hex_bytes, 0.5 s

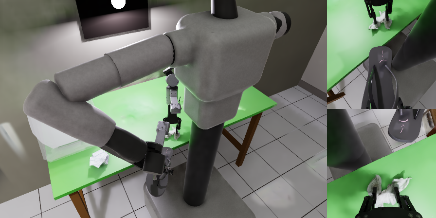R 48 816 777, 1 87 -49, -100 -1 -3, 37. L -7 770 516, 9 90 42, 98 0 -20, 58. Camera 837, 0 65 76, 100 -1 0

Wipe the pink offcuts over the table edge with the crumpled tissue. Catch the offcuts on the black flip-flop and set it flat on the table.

8297C566580E7F28140009BD5E58D381A7EE7D3C15
